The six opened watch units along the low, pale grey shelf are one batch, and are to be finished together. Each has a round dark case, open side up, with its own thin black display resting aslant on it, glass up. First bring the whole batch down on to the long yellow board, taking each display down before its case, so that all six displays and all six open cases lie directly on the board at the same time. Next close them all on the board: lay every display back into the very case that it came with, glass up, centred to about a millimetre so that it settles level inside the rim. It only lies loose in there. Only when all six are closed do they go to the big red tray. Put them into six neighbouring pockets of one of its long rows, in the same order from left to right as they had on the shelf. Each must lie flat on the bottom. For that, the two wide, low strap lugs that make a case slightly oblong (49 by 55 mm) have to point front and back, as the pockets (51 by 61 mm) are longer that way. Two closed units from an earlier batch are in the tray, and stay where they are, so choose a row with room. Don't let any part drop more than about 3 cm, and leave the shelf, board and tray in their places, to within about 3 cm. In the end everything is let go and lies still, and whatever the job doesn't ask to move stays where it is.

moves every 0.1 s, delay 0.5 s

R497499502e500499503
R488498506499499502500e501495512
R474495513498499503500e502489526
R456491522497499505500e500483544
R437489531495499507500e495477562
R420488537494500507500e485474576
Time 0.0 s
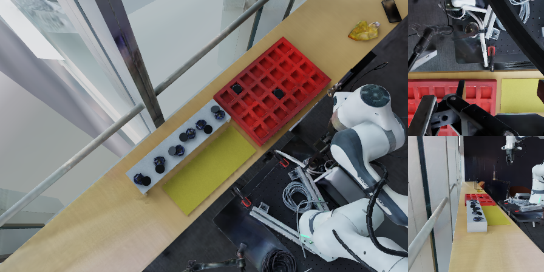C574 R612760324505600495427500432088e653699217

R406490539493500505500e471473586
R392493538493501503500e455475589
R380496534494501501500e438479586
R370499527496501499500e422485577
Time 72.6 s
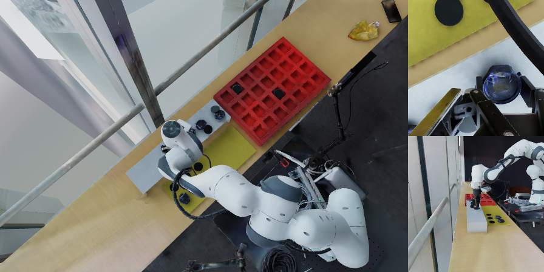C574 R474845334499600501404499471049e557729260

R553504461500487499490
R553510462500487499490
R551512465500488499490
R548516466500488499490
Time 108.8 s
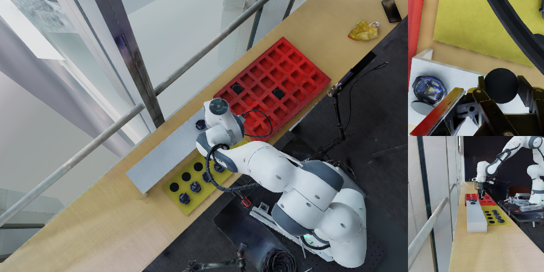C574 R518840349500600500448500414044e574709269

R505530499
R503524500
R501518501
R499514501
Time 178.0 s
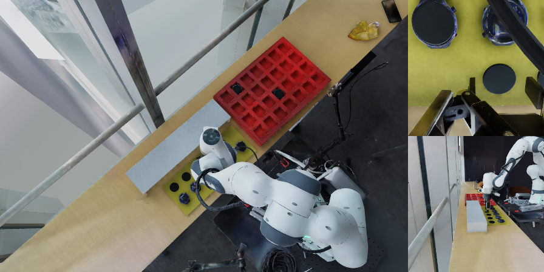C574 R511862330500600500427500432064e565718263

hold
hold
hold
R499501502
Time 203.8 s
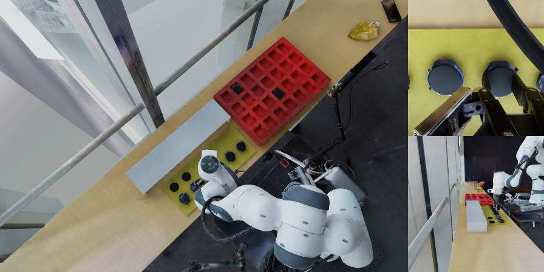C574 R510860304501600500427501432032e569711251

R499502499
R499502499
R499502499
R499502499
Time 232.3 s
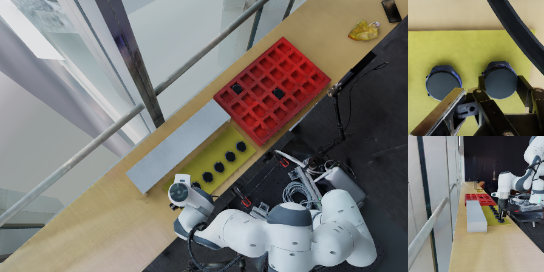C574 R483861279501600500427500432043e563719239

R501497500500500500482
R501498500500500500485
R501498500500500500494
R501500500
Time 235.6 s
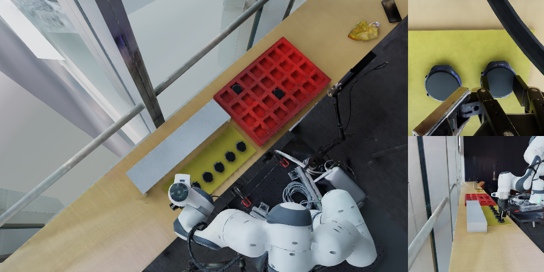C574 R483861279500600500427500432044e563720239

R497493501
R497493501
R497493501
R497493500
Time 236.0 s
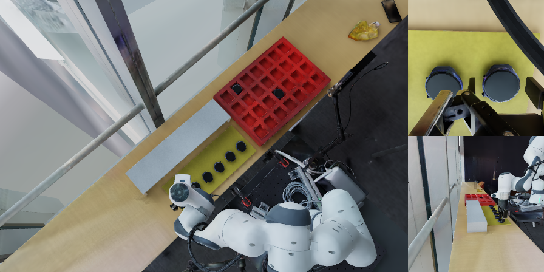C574 R483862279501600500429500429064e562720239

R498493499
R498493499
R499494499
R500496499
R502498500
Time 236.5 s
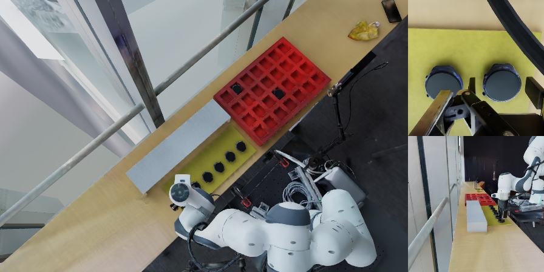C574 R483863279500600500429500429064e562720239

R503500500
R503501500
R503501500
R503501499
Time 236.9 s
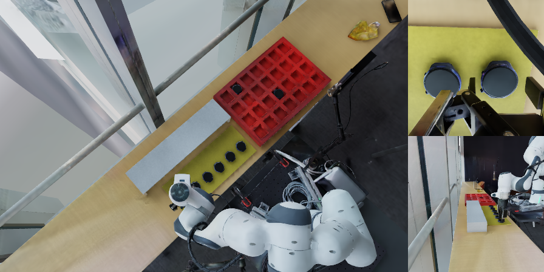C574 R482861279499600500429499429064e563720240

R503501500
R502500500
hold
hold
hold
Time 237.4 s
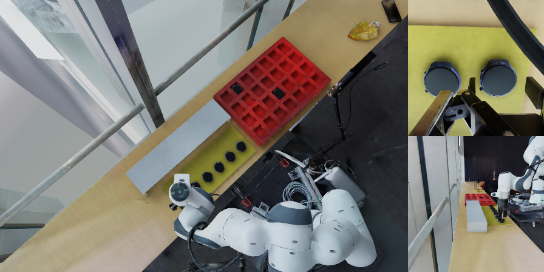C574 R482861279499600500429499429064e563719240

R500501501
R499503501501501499500
R499504501
R499505501
R498505501
R498506502
R498506502
R498506501
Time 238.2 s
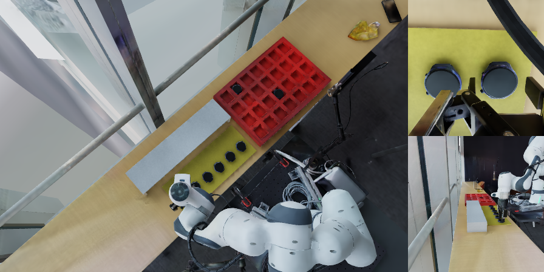C574 R483861278500600499429499429064e563719240

R498506502
R498506502
R498506502
R497504501
R496503501501501501460
R495501501501501501460
R495500500501501501460
R496500500501501501460
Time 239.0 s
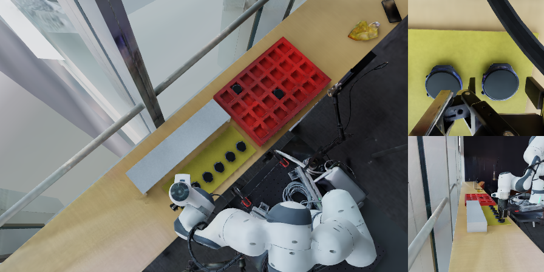C574 R483862279501600499429500429064e563720240

R498500500500500501460
R499500500500500501460
R500500500500500500460
hold
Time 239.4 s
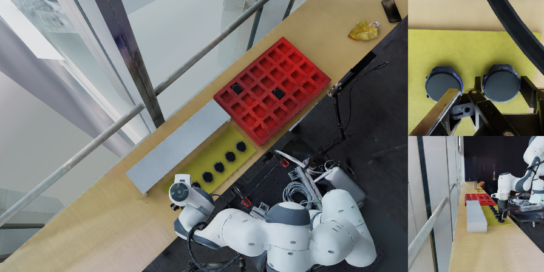C574 R483863279501600500429500430048e562720240

hold
hold
hold
R502488503
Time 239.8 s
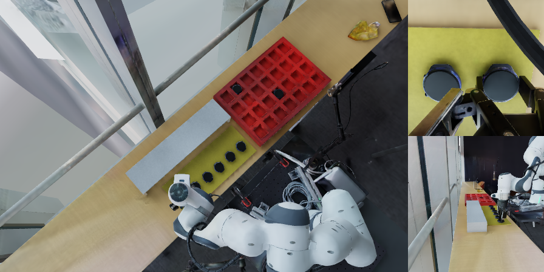C574 R482863279500600500429500430048e562721239

R504477506
R511471517
R519468526
R528471533
R535475536
R537479536497498499490
R537481536497497499490
R537481535497496499490
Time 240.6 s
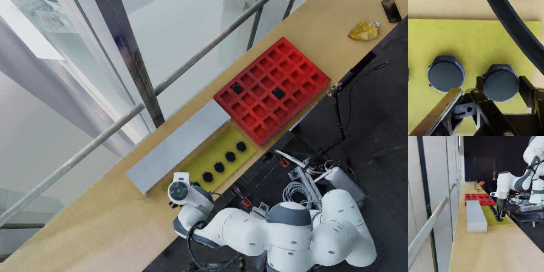C574 R482859284499600502428501430048e563719241

R535481534497496500490
R534482534497496500490
R534482534496496500490
R533482534497496500490
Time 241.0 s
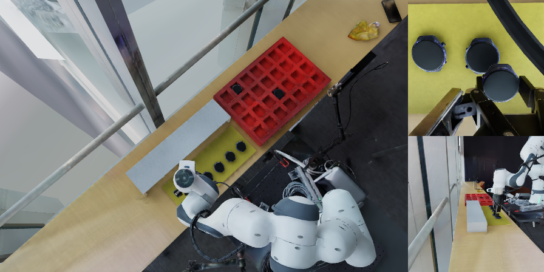C574 R489854296500600503427502432048e566715245

R533482534497496500490
R533482534497496500490
R532482532496496500490
R532483533496496500490
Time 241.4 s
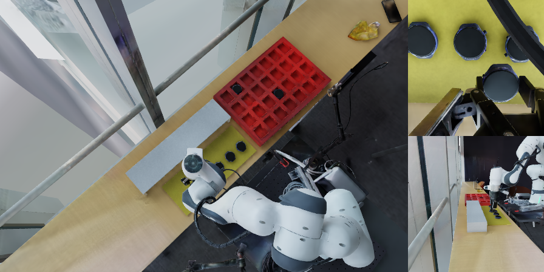C574 R497851309500600503427502431048e568712250

R532483533496496500490
R532483533496497500490
R532484533496497500490
R531485533496496500490
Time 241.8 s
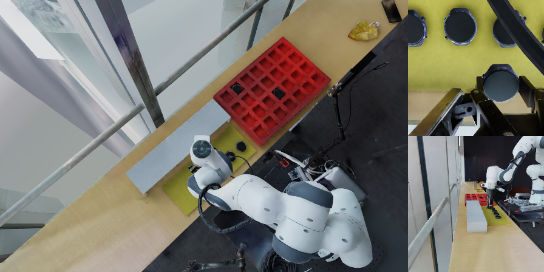C574 R504848322500600503428503431048e570710255

R529486533497496500490
R528487534497496501490
R527488535497496501490
R526489535496496501490
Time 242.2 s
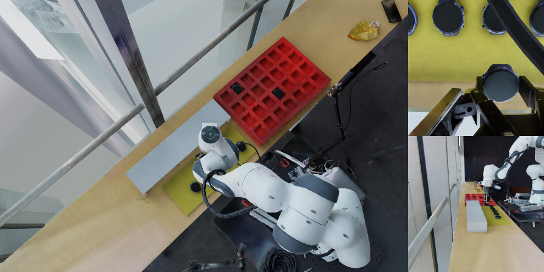C574 R512846334501600503428503431048e572709260

R526490537496496501490
R525492538497496501490
R524494538497497501490
R523497539497497500490
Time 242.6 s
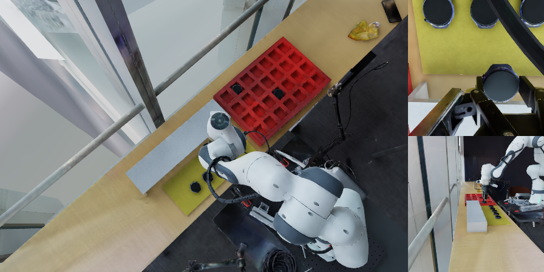C574 R520844346501600503428503431048e574709265

R523500540497497500490
R521501540498497500490
R521502541498497501490
R520502541497497501490
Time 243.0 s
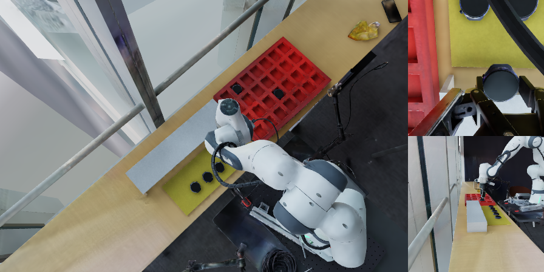C574 R529842358500600502429502430048e576709271

R520502540497496502490
R519504541497496502490
R517506539497497502490
R510506528497497502490
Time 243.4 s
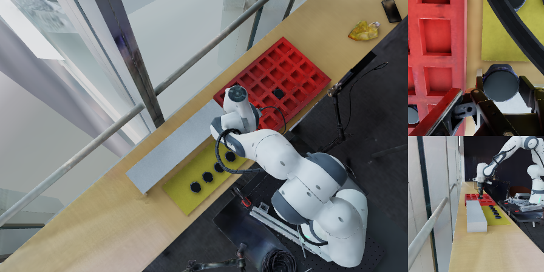C574 R537841370502600502429503430048e576711277

R507511522497497502490
R503515517498497502490
R502517515498497502490
R502515513498497502490
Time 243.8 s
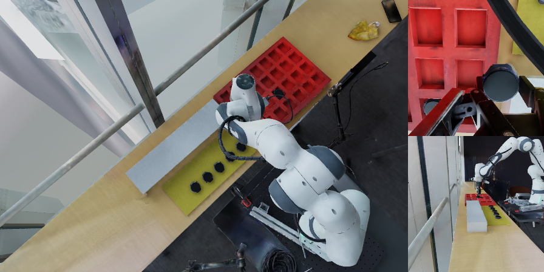C574 R545842382502600502429503429048e576715283

R500514510498497503490
R498513507498497503490
R497512504498498503490
R496511503499498503490
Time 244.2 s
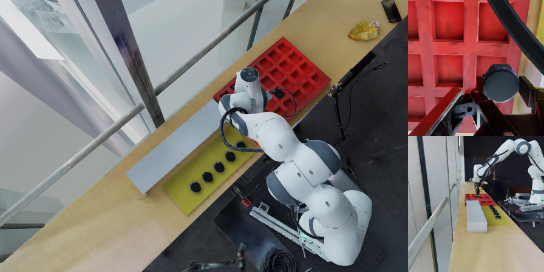C574 R548845388503600502429503429048e575719288

R496510503499498503490
R496510503499497503490
R497509504499497503490
R497506505500497503490
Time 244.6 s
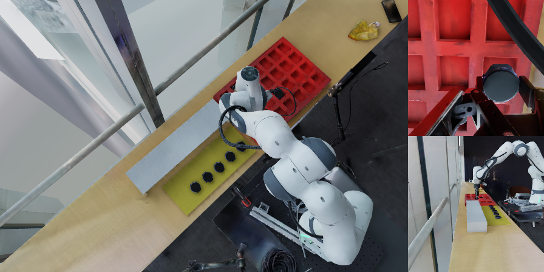C574 R549849390503600501430503429048e574722291

R497503505500498503490
R497501504500498503490
R497500504500498504490
R497500504500498504490
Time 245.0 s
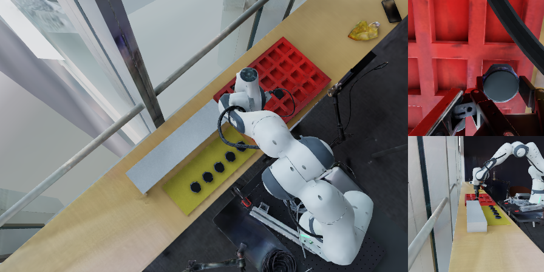C574 R549852390503600500430502429048e573724292

R497500503500498503490
R498500503500498502490
R498499502
R498500501
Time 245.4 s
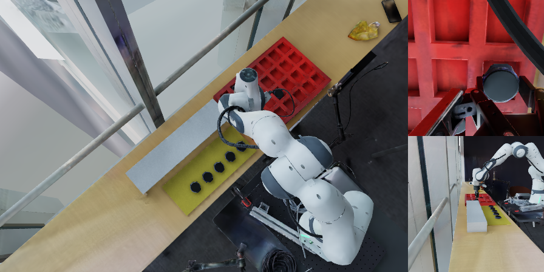C574 R549853390503600500430502429048e573725292

hold
hold
hold
hold
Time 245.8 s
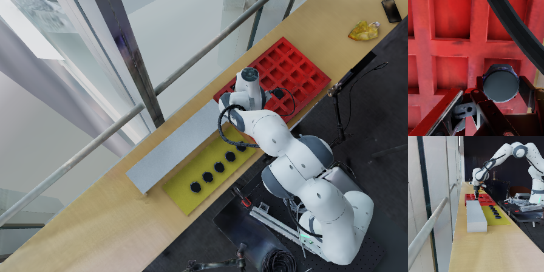C574 R548853391501600500431501428048e573725293

hold
R501502497
R501504495
R501504495
R501503495
R502502495
R502501496
R502500496
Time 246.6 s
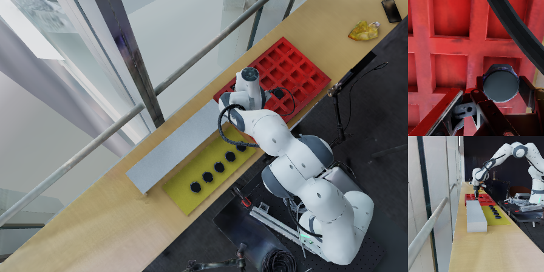C574 R548853391500600500431500427048e573725293

R501499496
R500498497
R500498497
R500497498
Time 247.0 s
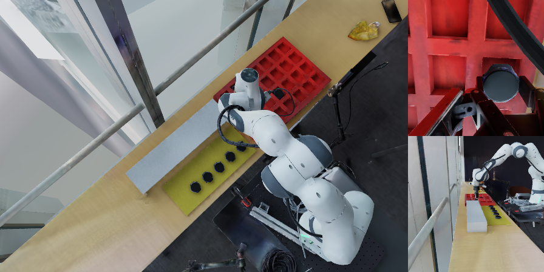C574 R548855390501600500431500427048e573725293

R500497498
R501497499
R501497499
R501497499
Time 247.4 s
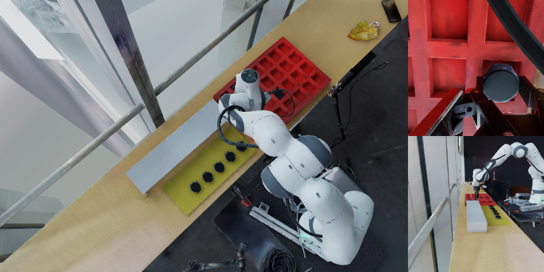C574 R548855390501600500431501427048e573725293

R501498500
hold
hold
hold
R500501500
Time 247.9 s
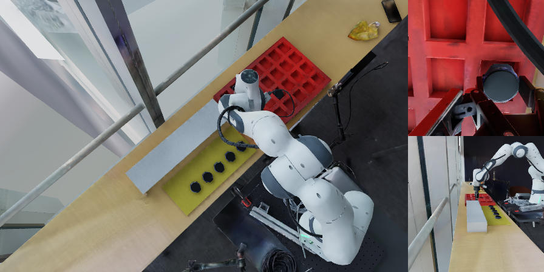C574 R548855390501600500431500427048e573725293

R500502500
R500504501
R500505501
R499506501
R499507502
R499507502
R499508502
R499509502
R499509502
R498509503
R498509503
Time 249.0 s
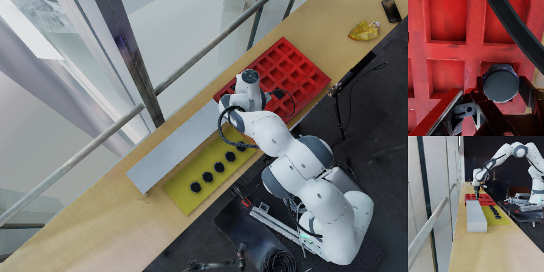C574 R548855389501600500431500428048e573725292

R498509503
R498509503
R497509503
R498508503
R498505504
R498503504
R499503503
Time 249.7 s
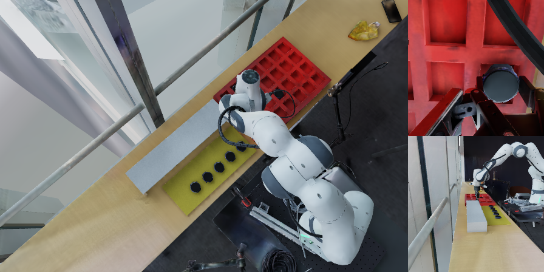C574 R549855389501600500431500428048e573725292

R499503503
R500502502
R500499502
R500500500
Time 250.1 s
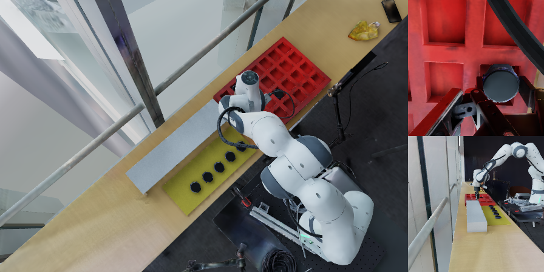C574 R548856389501600500431501427048e573726293

hold
hold
hold
R500500500500500500514
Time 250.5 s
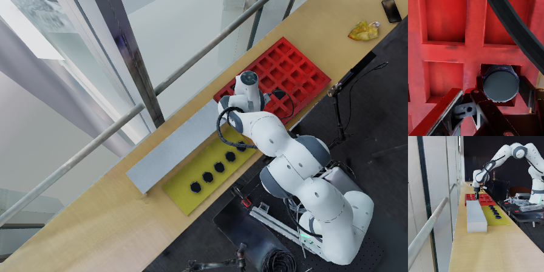C574 R548858389501600500431501427048e572726293

R500500500500500500509
R500500500500500500509
hold
hold
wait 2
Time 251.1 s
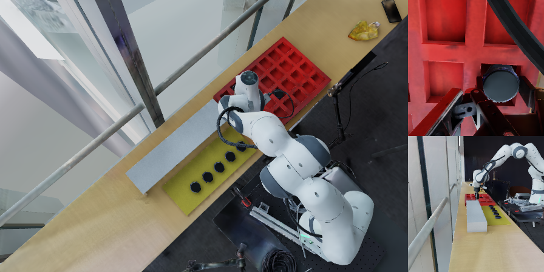C574 R548858389501600500431501427054e572727293

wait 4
R500496499
R500494499
R500493499500500500467
R501493499500500500467
R501494499500500500470
R502496500500500499479
R503498499499500499489
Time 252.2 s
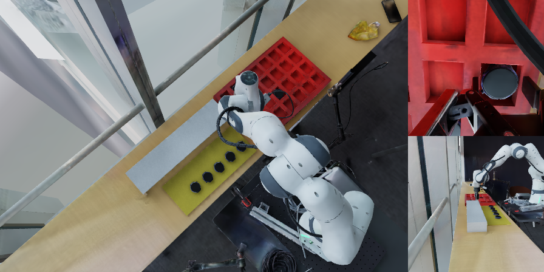C574 R548858390501600500431501427057e572727293

R503500499
R503501499
R502502499
R502502498
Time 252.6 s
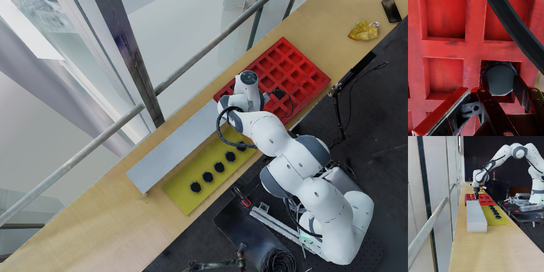C574 R547857390500600501431501427027e572727293

R501502498
R501502498
R501501498
R501501498
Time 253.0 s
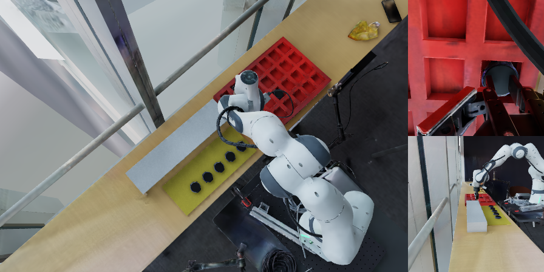C574 R548858390501600501431501427024e572727293

R501501498
R501501498
R501501499
R501501499
R501501499
R501501498
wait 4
R501497499
R501493499
R501489499
R501485499
R501480500501501500540
R500474501501502501540
R496464494501502501536
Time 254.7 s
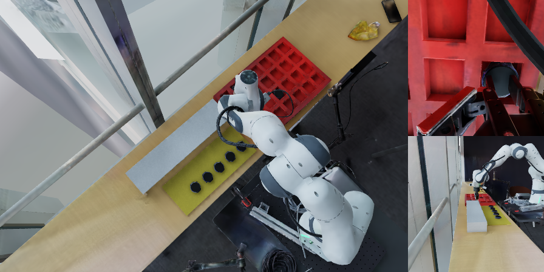C574 R548858390501600500432501427024e572727294

R492456487501502501528
R486459474501503501519
R482466462501503502511
R480477452501504502500
